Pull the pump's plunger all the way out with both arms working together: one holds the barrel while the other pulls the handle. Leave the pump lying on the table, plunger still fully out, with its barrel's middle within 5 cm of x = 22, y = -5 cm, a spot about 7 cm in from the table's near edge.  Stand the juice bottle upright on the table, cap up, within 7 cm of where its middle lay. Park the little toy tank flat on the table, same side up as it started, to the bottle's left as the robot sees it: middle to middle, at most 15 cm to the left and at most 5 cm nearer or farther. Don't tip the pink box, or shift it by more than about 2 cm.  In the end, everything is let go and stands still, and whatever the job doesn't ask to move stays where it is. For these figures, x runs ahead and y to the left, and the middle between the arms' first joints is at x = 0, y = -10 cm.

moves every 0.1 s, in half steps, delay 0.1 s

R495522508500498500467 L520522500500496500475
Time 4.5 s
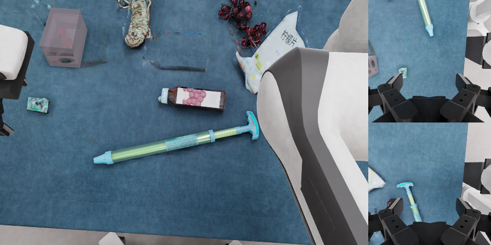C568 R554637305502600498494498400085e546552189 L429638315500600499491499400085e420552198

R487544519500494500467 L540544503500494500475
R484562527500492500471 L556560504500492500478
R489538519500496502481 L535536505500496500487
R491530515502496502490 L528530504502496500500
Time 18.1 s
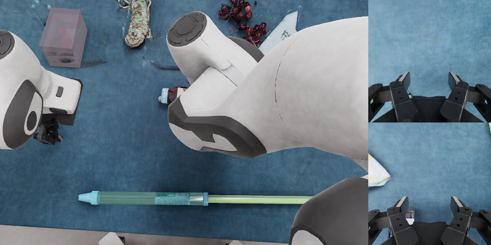C568 R530690334535593496490500401068e544551257 L428694330499600501487501401062e425546252

R464502525500502494500 L482502524
R458500531502504494500 L478500528500504498500
R435502541499504490500 L459504539
R456502526497502492500 L472506524
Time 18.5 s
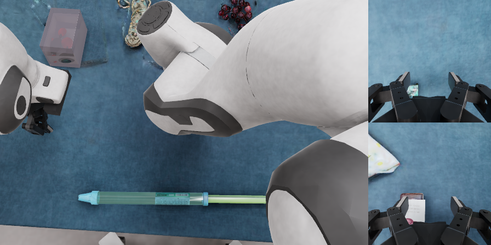C568 R521691340540592495489500401068e541555265 L421694335500600500485500401062e423547257

R466500525500502494500 L482504524500502500500
R460500531500502494500 L478502528500504500500
R439502537499502492500 L463502537
R454504526500502494500 L474506524
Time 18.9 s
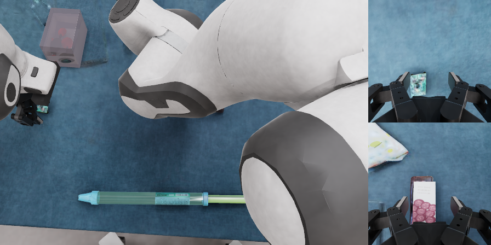C568 R514691346543590495488500401068e538559271 L416695340499600501484501401062e421548260

R471500518500502494500 L487502519500502498500
R477498518 L491500517
R467500519500502494500 L483502519
R473500514 L487504517498502498500
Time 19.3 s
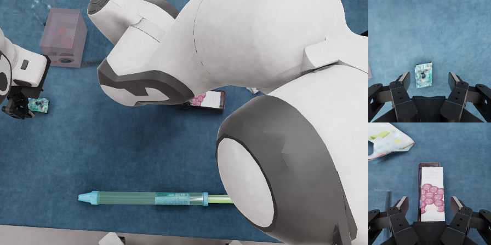C568 R506692351546588493487500401068e534565277 L410695345499600501483500401062e419550264

R483498509 L495502514
R485498509 L497500512
R484500505500502496500 L497502508
R482500505 L497502508
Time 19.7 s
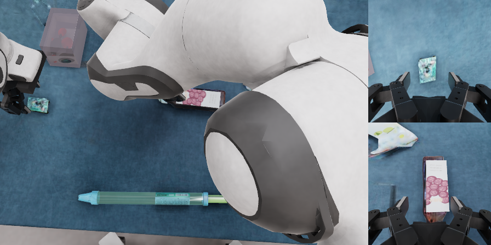C568 R502692354548588493486500401068e532568280 L407695347499600500482500402062e418551266

R483500507 L497502510
R485498507 L497502510
R492498503 L500502506
R494498498 L504502504
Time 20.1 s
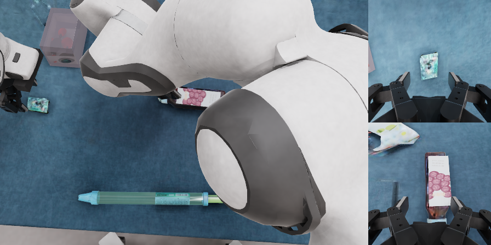C568 R500692355549587493486500401068e530570281 L405696348499600500482500402062e418551267

R498498496 L506500502
R498498496 L506500502
R498500498 L506500502
R498500498 L506500502
